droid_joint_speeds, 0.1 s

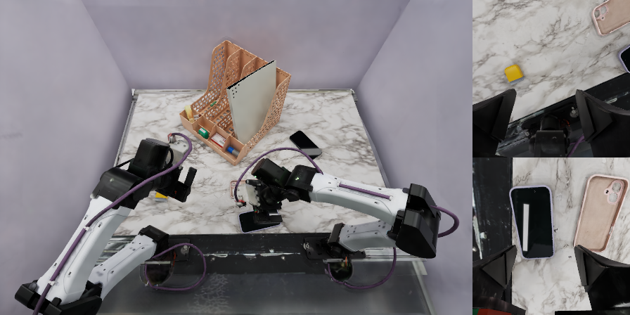R joints 59 78 54 -43 -16 -39, 124 -52 93, -5 45 -89, 99 17 3, 85. L joints -25 49 58 -65 0 0, 169 227 194, 50 -24 -83, -44 -90 0, 84. Camera -110 44 851, 49 -1 -87, -1 -100 0

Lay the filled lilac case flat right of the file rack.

[0.06, 0.02, -0.14, 0.19, 0.06, 0.06, 0.01, 0.00, 0.00, 0.00, 0.00, 0.00, 0.00, 0.00]
